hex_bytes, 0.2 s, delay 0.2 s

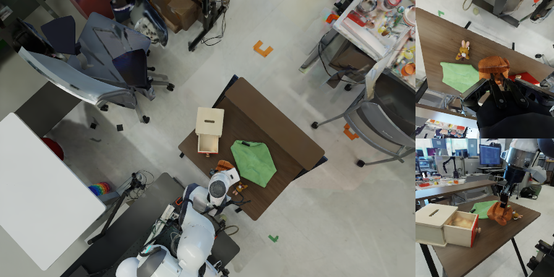R 81 1381 -26, 13 98 16, -93 6 37, 23. Camera 1517, 0 99 12, 100 0 0

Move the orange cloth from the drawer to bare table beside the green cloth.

8017E38A3800800800FFF
